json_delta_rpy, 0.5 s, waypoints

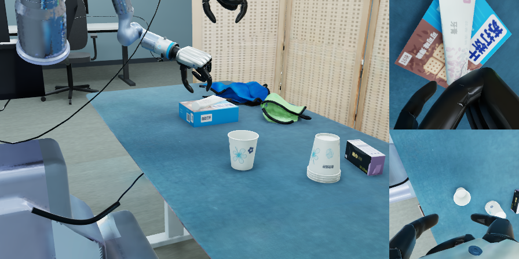R 400 -152 344, 0 0 -100, 97 -23 0, 47, tips 1 95 118, -7 133 144, -19 81 100, -37 87 96, -48 85 69. L 465 158 106, -1 -27 -96, 64 -75 20, 48, tips 2 92 121, 15 131 145, 23 81 93, 34 84 74, 48 88 61. Camera -38 -1046 403, 36 88 -31, 93 -37 0

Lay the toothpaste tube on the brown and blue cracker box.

{"right": {"position": {"x": 0.0, "y": -0.1, "z": 0.0}, "rotation": {"roll": -0.1, "pitch": 0.0, "yaw": 0.1}, "grip": 0.54, "thumb": {"thumb_x": 0.1, "thumb_y": 0.6, "thumb_z": -0.9}, "index": {"index_x": -0.1, "index_y": -1.1, "index_z": -0.2}}, "left": {"position": {"x": -42.0, "y": 57.4, "z": 59.4}, "rotation": {"roll": -0.1, "pitch": -0.1, "yaw": 0.1}, "grip": 0.58, "thumb": {"thumb_x": -0.1, "thumb_y": 0.5, "thumb_z": -0.6}, "index": {"index_x": 0.0, "index_y": 0.1, "index_z": 0.0}, "ring": {"ring_x": 0.0, "ring_y": 0.0, "ring_z": -0.1}}}
